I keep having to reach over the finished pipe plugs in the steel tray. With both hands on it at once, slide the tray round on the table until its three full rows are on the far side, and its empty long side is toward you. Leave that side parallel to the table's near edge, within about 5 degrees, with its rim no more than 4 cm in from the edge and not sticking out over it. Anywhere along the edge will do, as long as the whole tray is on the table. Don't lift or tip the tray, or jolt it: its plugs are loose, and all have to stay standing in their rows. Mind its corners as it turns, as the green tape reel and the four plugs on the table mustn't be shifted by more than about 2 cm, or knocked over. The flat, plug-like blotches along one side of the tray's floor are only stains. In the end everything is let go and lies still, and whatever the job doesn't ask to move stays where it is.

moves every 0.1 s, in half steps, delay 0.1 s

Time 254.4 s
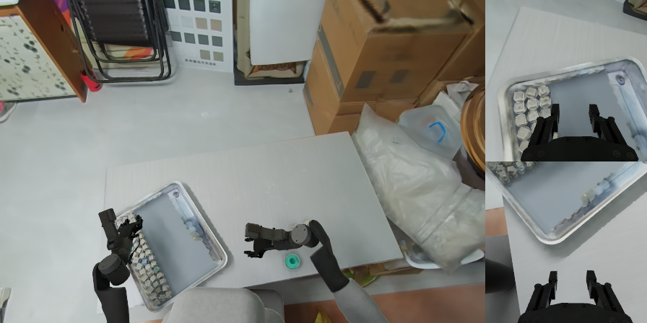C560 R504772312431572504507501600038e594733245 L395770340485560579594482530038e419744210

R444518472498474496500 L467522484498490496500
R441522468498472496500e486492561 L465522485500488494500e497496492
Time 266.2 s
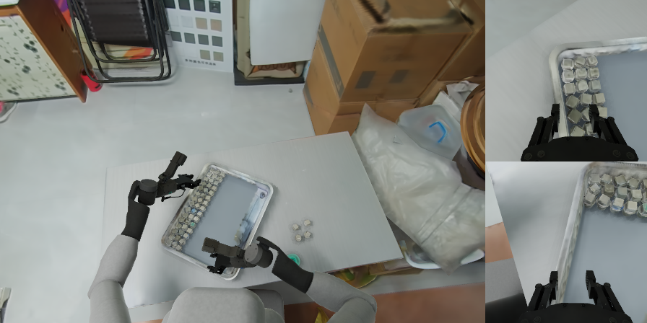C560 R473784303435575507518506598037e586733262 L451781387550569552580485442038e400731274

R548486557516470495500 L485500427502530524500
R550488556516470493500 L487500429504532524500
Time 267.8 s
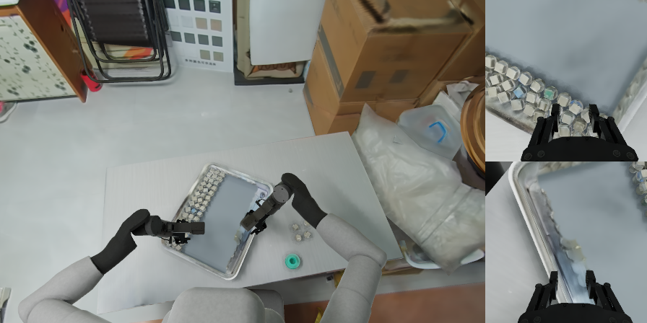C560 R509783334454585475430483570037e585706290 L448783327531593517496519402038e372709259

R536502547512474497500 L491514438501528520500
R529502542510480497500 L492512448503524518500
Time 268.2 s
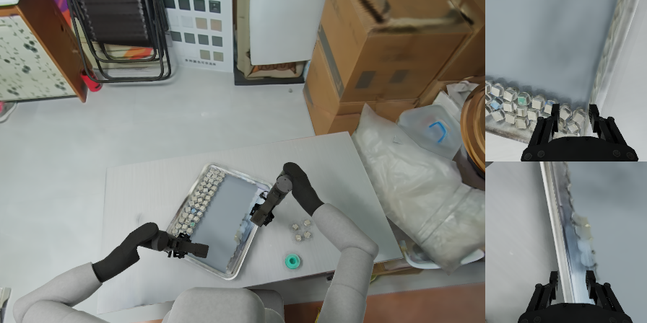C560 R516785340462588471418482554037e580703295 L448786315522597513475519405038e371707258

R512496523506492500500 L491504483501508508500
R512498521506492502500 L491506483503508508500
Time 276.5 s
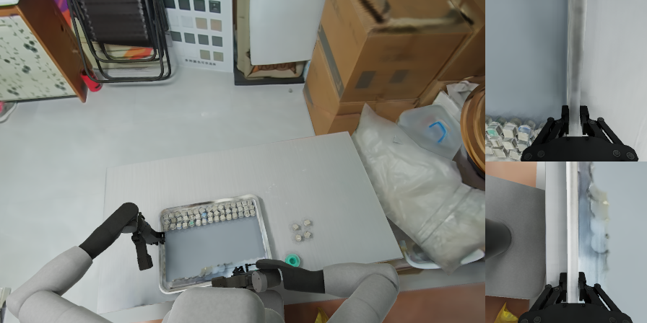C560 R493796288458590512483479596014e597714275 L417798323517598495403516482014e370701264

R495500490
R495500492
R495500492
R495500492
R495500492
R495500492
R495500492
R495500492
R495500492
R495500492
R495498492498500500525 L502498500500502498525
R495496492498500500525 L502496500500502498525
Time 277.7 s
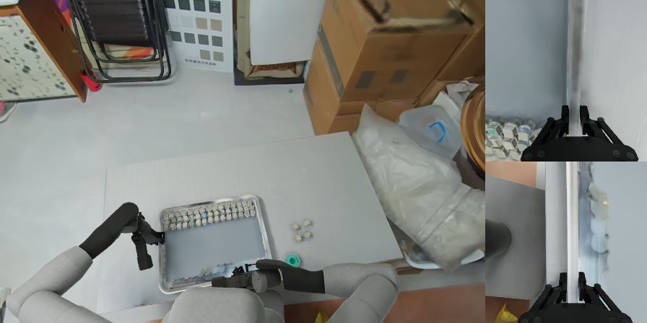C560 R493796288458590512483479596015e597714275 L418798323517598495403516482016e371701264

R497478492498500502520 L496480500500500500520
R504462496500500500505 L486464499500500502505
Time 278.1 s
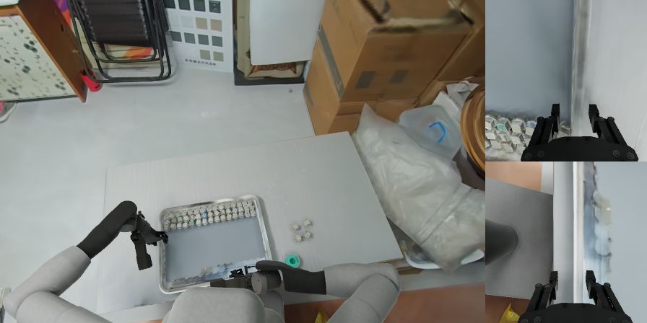C560 R492791284458590510483481597037e597713275 L418793322519598494403518483038e369699263

R502440498 L478442506
R500478506 L486482507
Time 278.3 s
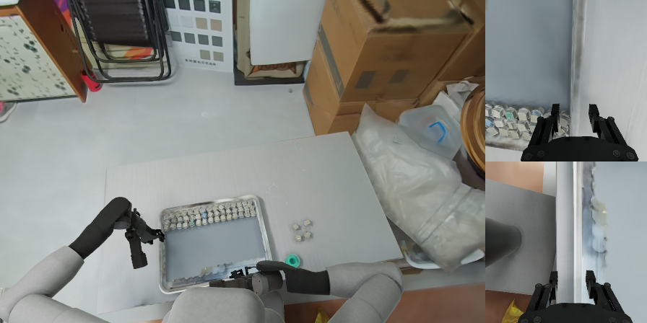C560 R492783283458590510482481597037e599711275 L417785322519598494403518483038e368695261

R505500508 L490500499
R502500506 L490500499
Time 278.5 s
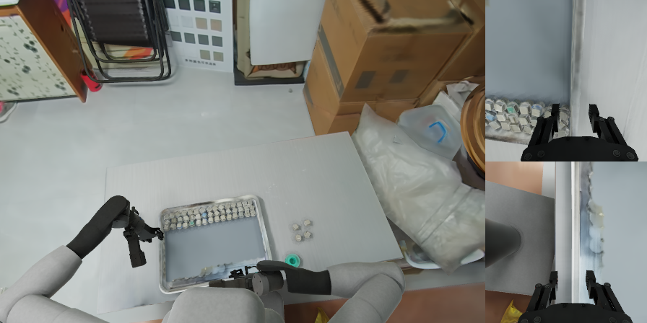C560 R492781283457590510482481597037e599710275 L417784323519598495403518483038e368695261

R502500506 L492500499
R504500506 L492500499
R502500506 L492500499
R502500504 L494500498
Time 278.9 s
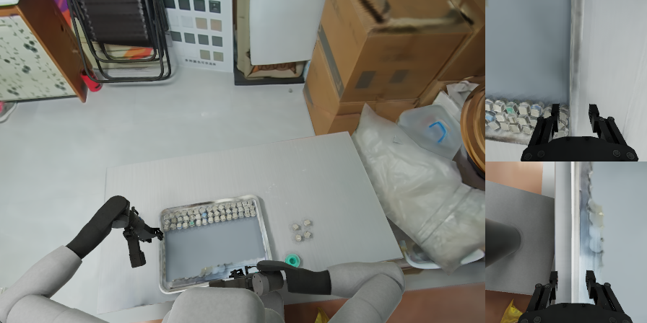C560 R492781283457590510483481597037e599710275 L416784323518598495403517483038e368695261

hold
hold
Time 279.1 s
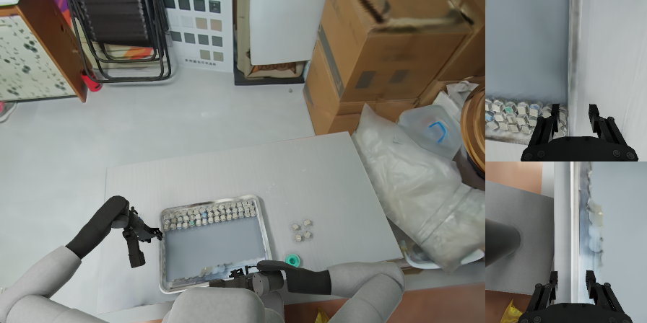C560 R492781283457590511483480597037e599710275 L416784323518598495403517483038e367694261

hold
hold
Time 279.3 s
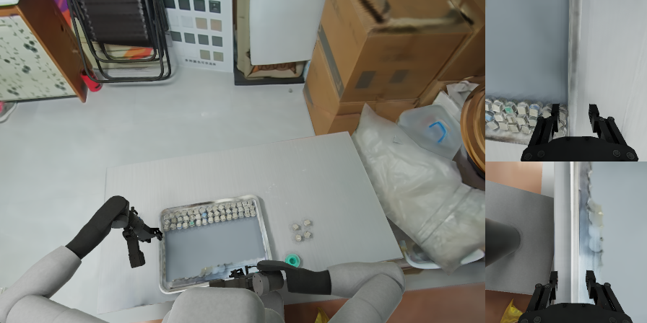C560 R492781283458590511483480597037e599710275 L416784323518598495403517483038e367694261

hold
hold
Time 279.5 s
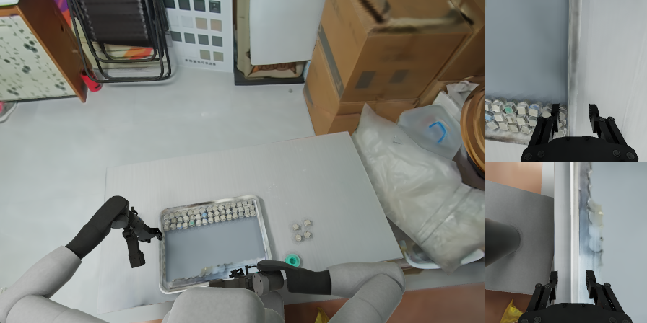C560 R493781283458590511483480597037e599710275 L415784323518598495403517483038e367694261

hold
hold
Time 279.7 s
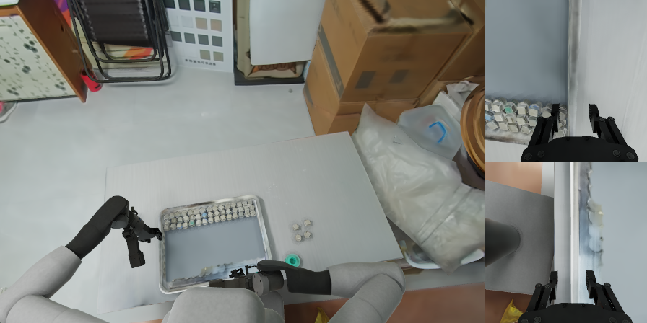C560 R493781283458590511483480597037e599710275 L415784323518598495403517483038e367694261

hold
hold
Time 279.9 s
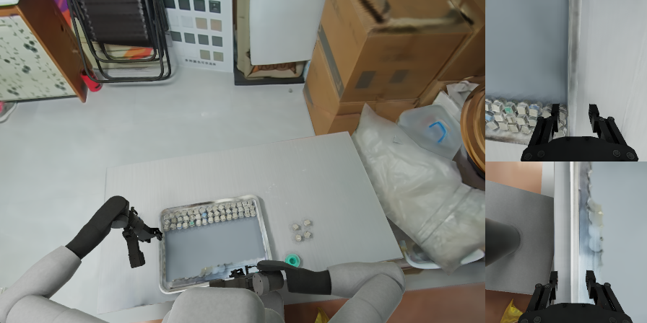C560 R493781283458590511483480597037e599710275 L415784323518598495403517483038e367694261

hold
hold
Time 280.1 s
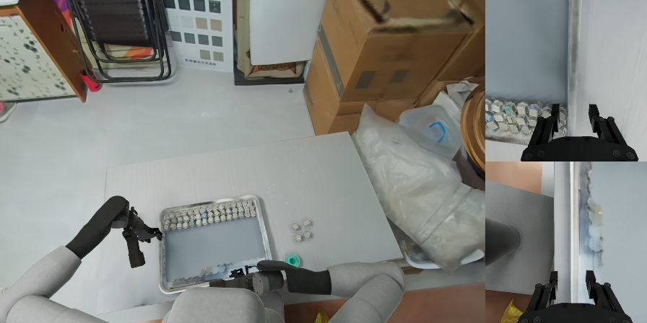C560 R493781283458590511483480597037e599710275 L415784323518598495403517483038e367694261

done
